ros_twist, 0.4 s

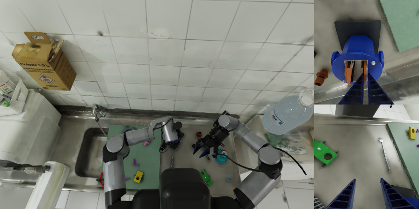R 284 -186 105, -51 55 -66, 36 84 42, 46. L 429 -45 108, 22 -12 -97, 54 84 1, 9. Camera 58 50 1170, 48 0 -88, -2 -100 -1

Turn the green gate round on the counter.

right_twist: {linear: {x: -0.033, y: -0.012, z: -0.011}, angular: {x: -0.17, y: -0.22, z: 0.32}}
right_gripper: {position: 0.052}
left_twist: {linear: {x: -0.008, y: 0.006, z: 0.044}, angular: {x: 0.00, y: 0.00, z: 0.00}}
left_gripper: {position: 0.009}
